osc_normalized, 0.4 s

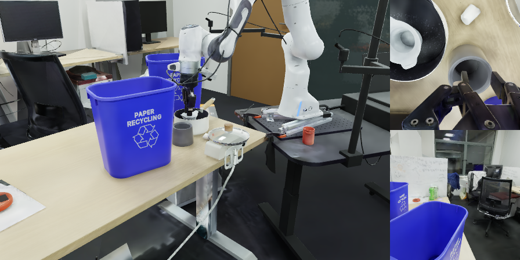R 568 83 140, 4 2 -100, 1 100 2, 38. Camera 894 1288 593, -26 -88 -40, -96 29 -1

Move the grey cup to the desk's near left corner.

[0.026, 0.065, -0.068, 0.002, 0.007, 0.010, 0.09]
